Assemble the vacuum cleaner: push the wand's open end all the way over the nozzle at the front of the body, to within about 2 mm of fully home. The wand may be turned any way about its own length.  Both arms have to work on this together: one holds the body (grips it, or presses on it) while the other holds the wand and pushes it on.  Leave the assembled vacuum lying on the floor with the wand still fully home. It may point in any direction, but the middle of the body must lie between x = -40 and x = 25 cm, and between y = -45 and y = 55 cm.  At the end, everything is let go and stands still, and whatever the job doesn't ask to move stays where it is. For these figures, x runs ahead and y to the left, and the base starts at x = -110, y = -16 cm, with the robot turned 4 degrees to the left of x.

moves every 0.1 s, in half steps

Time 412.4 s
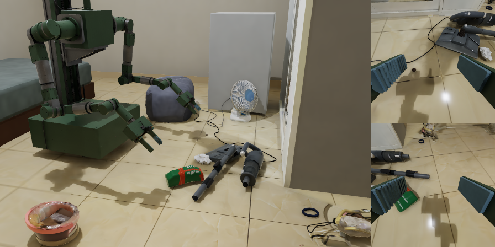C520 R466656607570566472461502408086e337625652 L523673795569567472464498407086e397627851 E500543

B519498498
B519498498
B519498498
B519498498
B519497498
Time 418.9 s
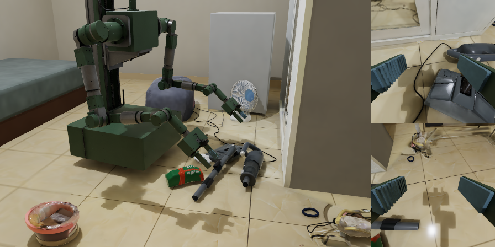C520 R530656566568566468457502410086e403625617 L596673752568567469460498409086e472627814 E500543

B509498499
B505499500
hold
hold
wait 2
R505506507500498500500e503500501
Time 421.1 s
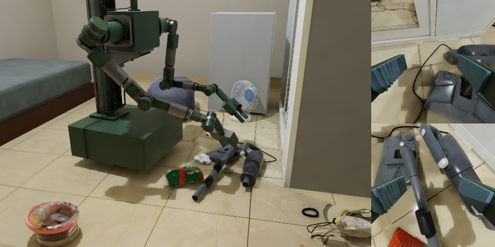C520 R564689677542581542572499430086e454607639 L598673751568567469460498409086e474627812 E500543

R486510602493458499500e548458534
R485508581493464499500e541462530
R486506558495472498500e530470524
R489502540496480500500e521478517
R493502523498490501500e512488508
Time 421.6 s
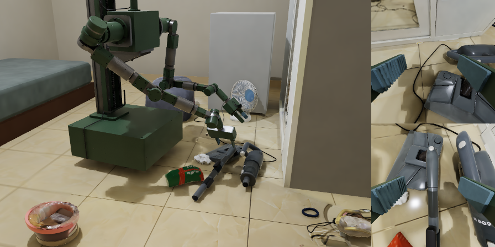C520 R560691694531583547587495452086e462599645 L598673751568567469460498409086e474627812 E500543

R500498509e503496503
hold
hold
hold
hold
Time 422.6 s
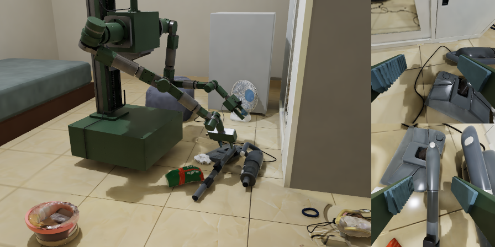C520 R561696695530583547588494454062e472588648 L597668751568567469460498408086e474628813 E500543

R510526507e499538503 L502476499
R503532507 L502476499
R506530508 L500476500
R508530508 L500476500
R504518505 L502488499
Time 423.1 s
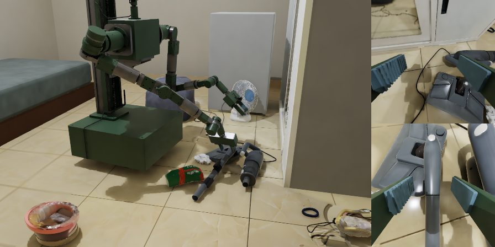C520 R563703698531582548588495453061e473598649 L597660751568567469460498408086e479638813 E500543

R505516507 L502488499
R506520508 L500480500
R506522508 L500480500
R506520508 L500484500
R506516508 L502486499
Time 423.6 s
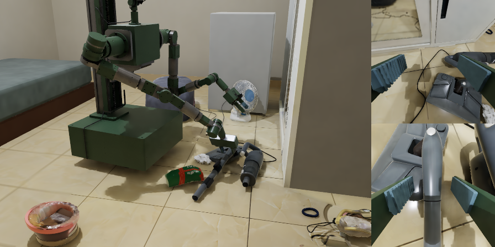C520 R565707700531582548588494453061e474603650 L597656751567567469460498408086e484644812 E500543

R503516507 L502486499
R503514507 L500486500
R505514507 L500488500
R505512507 L502490499
R502512505 L502492499
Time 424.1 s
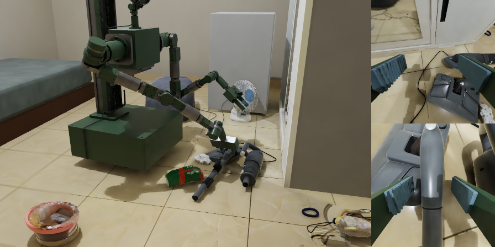C520 R566710701531582548588494453061e474606651 L597652751567567469460498408086e488648810 E500543

R502510504 L499494498
R502508504 L499494498
R504508505 L500492500
R504508505 L502494499
R502508504 L502494499
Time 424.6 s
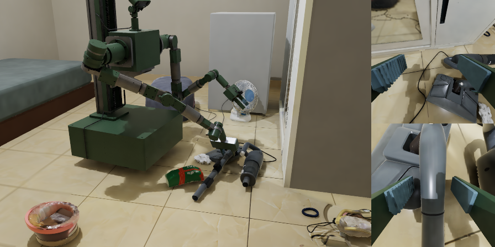C520 R566712702531583547588494453061e475608652 L597650751568567469460498408086e491651809 E500543

R502508504 L500492500
R504510505 L500492500
R502510505 L500492500
R502510505 L502494499
R502508504 L502492499
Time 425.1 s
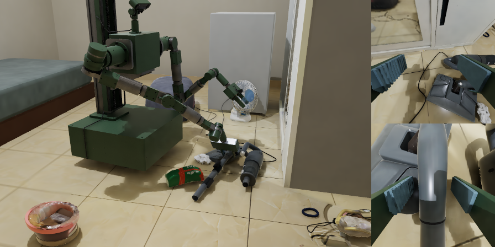C520 R567714703531582547588494453061e476610653 L597648751567567469460498408086e494653808 E500543

R503508503 L500494500
R502506504e495514504 L500496500
R501504502e495512502
hold
hold
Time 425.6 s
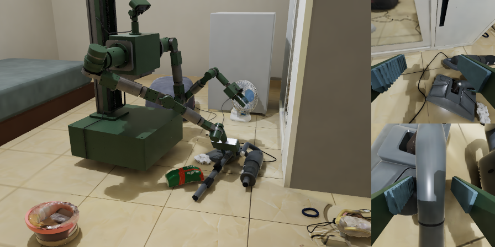C520 R568714704531582548588495452061e475612653 L598647751568567469460498408086e496654807 E500543

hold
R497502499500502500460
R495502498500502500460
R493502494497500499472e460566483
R495498498499500498481e464560483
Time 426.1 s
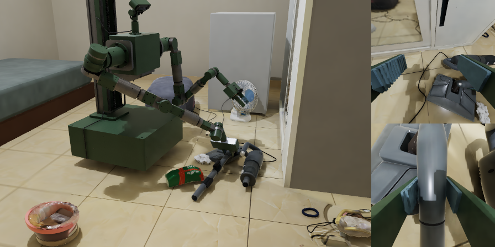C520 R567713704531582547588494452038e471618651 L597647751568567469460498408086e496654807 E500543

R495494498500500500481
R500478500500500500481
R503472501
R503480501
R503478501
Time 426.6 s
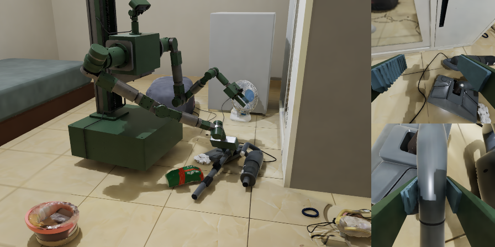C520 R566711702531583546588494453038e468624649 L598647751568567469460498408086e496654807 E500543

R503470501
R503468501
R503478501
R503476501
R501470502
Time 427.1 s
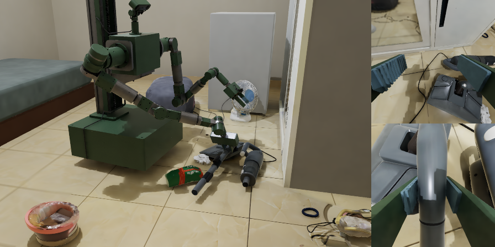C520 R566704703530583546588494453038e466626647 L598647751568567469460498408086e496654807 E500543

R503468501
R501478502
R501476502
R501472502
R503468501
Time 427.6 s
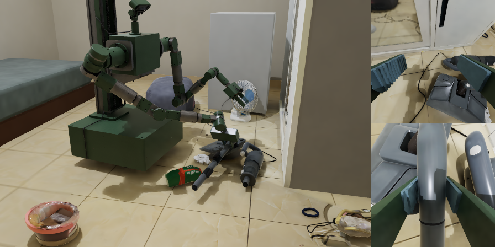C520 R566698703530583546588494453038e465627646 L598647751568567469460498408086e496654807 E500543

R503476501
R503476501
R500472500
R500468500e504500483
R501476502e506500484
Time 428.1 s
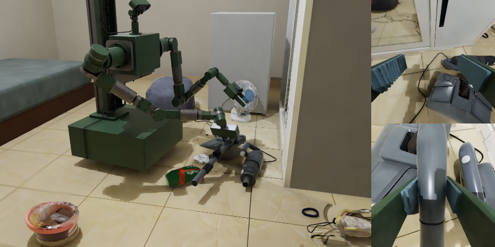C520 R566692703530583546588494453038e465627643 L598647751568567469460498408086e496654807 E500543

R503476501
R503470501
R503466501
R501476502
R500488500
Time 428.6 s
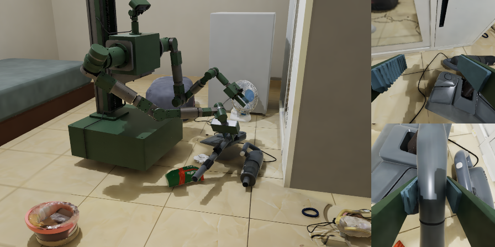C520 R566686703531583546588494453038e466627642 L598647751568567469460498408086e496654807 E500543

R500494500
R501496502
R501496502
R503496501
R501496502
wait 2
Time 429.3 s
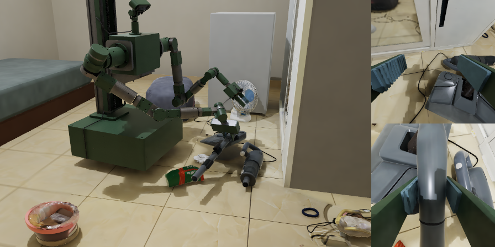C520 R566686703531583546588494453038e466627642 L598647751568567469460498408086e496654807 E500543

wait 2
R505490491e503496492
R518466472498502495490e505494472
R529436448496504486490e507494442
R526410434495504483490e507492416
R510400428493500484490e507486396
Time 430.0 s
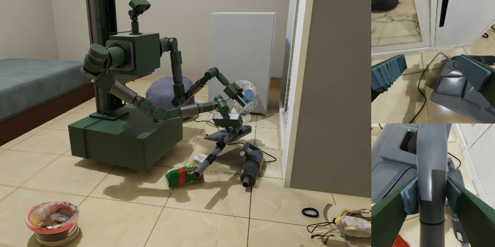C520 R570674694538582544586486451038e467626631 L598647751568567469460498408086e496654807 E500543

R488402433491496484490e504478385
R459416442490494487490e496472377
R430438450488490492490e490468378
R410464454487488499490e484462385
R400484457488488503490e480462395
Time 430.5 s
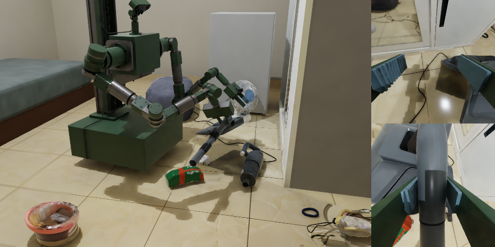C520 R554655680541582539588475460038e465618599 L598647751568567469460498408086e496654807 E500543

R402498462490490507490e479466413
R421506469490494507490e483472436
R451506478493496505490e488482462
R481502491e495492485
hold
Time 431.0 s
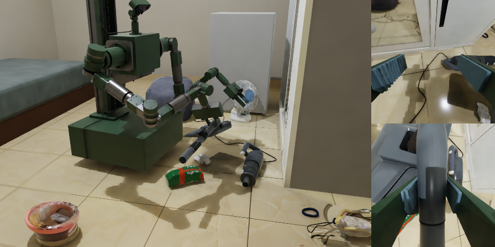C520 R540656674535586536591478465038e462613586 L598647751568567469460498408086e496654807 E500543

hold
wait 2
R505500496500502500490e500500500
R512500484500510500490e497500499
R522504466501520502490e496500495
R533508451502528505490e496500495
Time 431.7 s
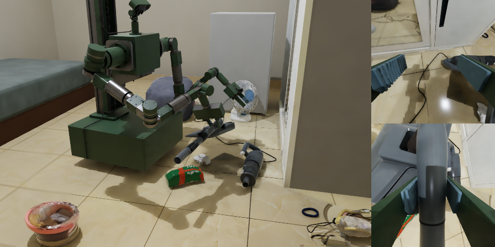C520 R542656671537586534588478459038e462613586 L598647751568567469460498408086e496654807 E500543

R540510432501536508490e495500493
R545510414501544508490e492500492
R550514399503552507490e490502491
R550518384503558507490e489502490
R545522369504564509490e488502488
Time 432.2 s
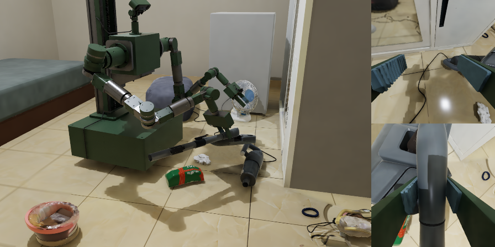C520 R556661644543589516558486420038e459614583 L598647751568567469460498408086e496654807 E500543

R539524354504570509490e488502488
R529526343504574509490e485502487
R517528335504576509490e485502485
R505530327505580507490e485502485
R492532322504584505490e482502484
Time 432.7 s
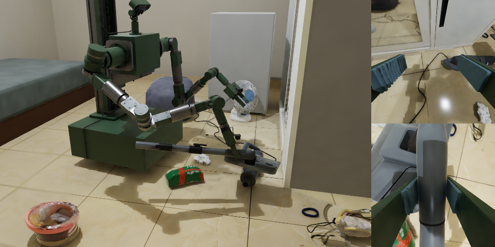C520 R561668601539592490490493401038e456615580 L598647751568567469460498408086e496654807 E500543

R476534321502584505490e482502484
R461532323502584504490e483502486
R446532327501584502490e482502484
R434534335498582501490e482500484
R422534342496582502490e485500485
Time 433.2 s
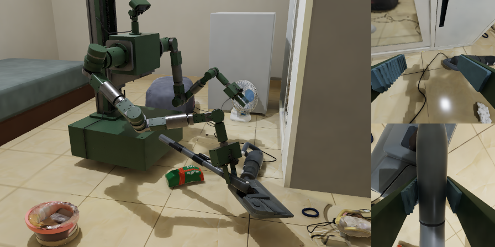C520 R548677556519592466422493438038e451616576 L598647751568567469460498408086e496654807 E500543

R411530353495580502490e485500487
R404528365492576501490e484500488
R400526378491570500490e484502488
R398522392491566500490e484500488
R399520405489562500490e486498489
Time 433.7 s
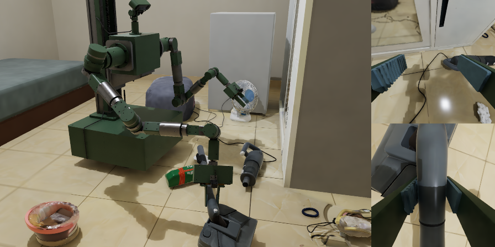C520 R523684523492589455400492501038e447616573 L598647751568567469460498408086e496654807 E500543

R403518418488556503490e489498490
R411514432490550502490e490498491
R419510446489542500490e490500491
R431508456490536502490e490500493
R443506466493528503490e496498495
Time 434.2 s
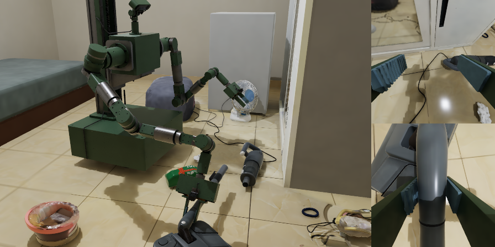C520 R502688507472585455409493542038e444616571 L598647751568567469460498408086e496654807 E500543

R459502476494520501490e494498496
R476500486496510500490e494500496
R489500494e499498498
R497498497
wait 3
L501502493500502500500e501498497
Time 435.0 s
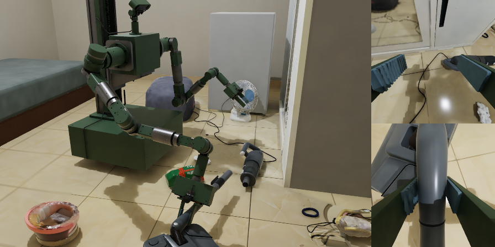C520 R498688505469584455412494548038e443616570 L598647751568567469460498408086e497654806 E500543

L503510472503510501500e505498491
L504522446504518500500e512496482
L507532421506526499500e516494476
L505542397509536500500e522492466
L503548377509542500500e528488459
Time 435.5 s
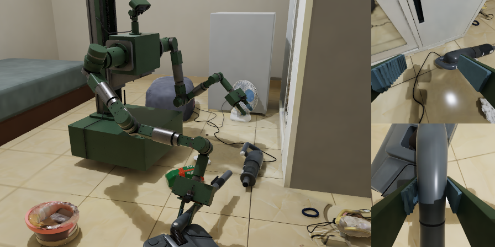C520 R498688505469584455412494548038e443616570 L599656732559570458439504421086e500653801 E500543

L497552359508546499500e529486452
L489554350507550497500e532482449
L481556342507554495500e533480446
L473556339506554493500e535476441
L466554342503554492500e534472439
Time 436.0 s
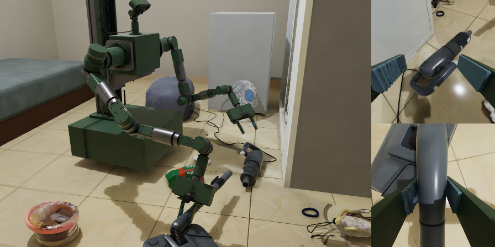C520 R498688505469584455412494548038e443616570 L594673691536571440409513460086e509648787 E500543

L457552348502554490500e534468439
L455550358501550488500e534466439
L454548370501546487500e533464440
L456544384499542487500e529462441
L460540400498538486500e527460442
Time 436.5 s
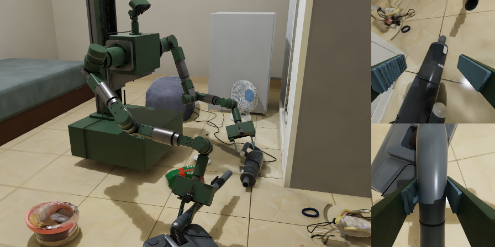C520 R498688505469584455412494548038e443616570 L582687656515569429403525504086e517639772 E500543

L467536414500534485500e525460448
L471534430502528484500e522460451
L480528443500524485500e518462457
L486526458501520487500e516466462
L491522469501514488500e512468468
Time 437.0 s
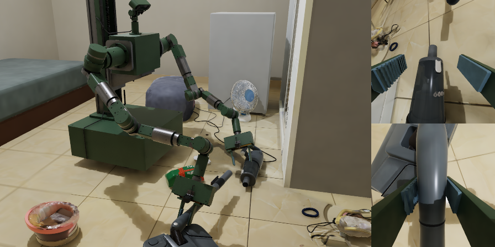C520 R498688505469584455412494548038e443616570 L576696641507568427411538526086e522630760 E500543

L494516476501512488500e510474474
L498512486502508490500e506480480
L500504491500504496500e503488488
Le502494495
hold
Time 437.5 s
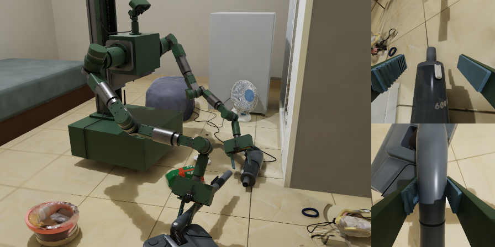C520 R498688505469584455412494548038e444616570 L575699638507568427415542532086e523626756 E500543

hold
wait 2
R506510504 L506508499
R511520506 L513518499
R511520506 L513516499
R513518505502498499490 L513516499
